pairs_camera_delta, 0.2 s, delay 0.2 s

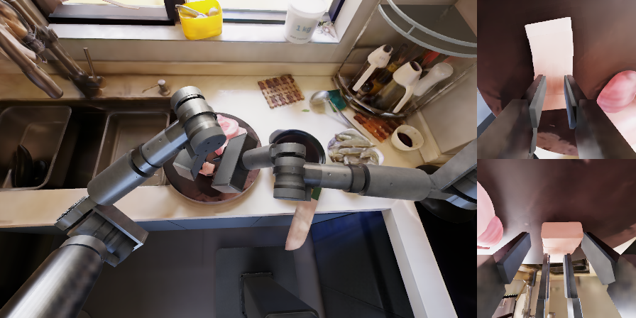R -78 27 627, -60 14 79, -31 87 -38, 49. L -114 13 622, -9 37 92, 38 -85 38, 17. Camera 654, 5 -40 -92

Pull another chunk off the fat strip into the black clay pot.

R: position x=-3 y=+4 z=+9 rotation rx=-0.4 ry=+0.1 rz=-0.2 grip=-18 | L: position x=-2 y=+5 z=+8 rotation rx=-0.2 ry=-0.2 rz=-0.1 grip=-1
